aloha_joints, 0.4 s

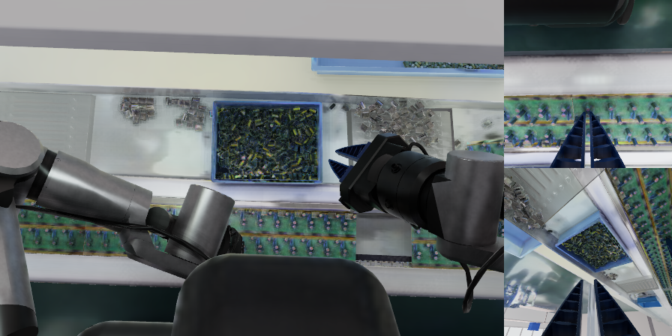R joints -79 -87 98 -137 137 -32 -52, 327 -129 184, 36 42 -83, -82 57 -6, 14. L joints -69 35 -100 -117 -129 -69 -18, 200 74 13, 0 0 -100, 0 100 0, 5. Camera 128 -6 1125, 19 1 -98, 4 -100 0
[-1.207, 0.616, -1.737, -2.037, -2.260, -1.207, -0.308, 0.05, -1.375, -1.513, 1.717, -2.384, 2.387, -0.563, -0.911, 0.14]

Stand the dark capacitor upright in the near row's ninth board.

[-1.211, 0.621, -1.734, -2.043, -2.255, -1.209, -0.306, 0.00, -1.375, -1.513, 1.717, -2.384, 2.387, -0.563, -0.911, 0.13]
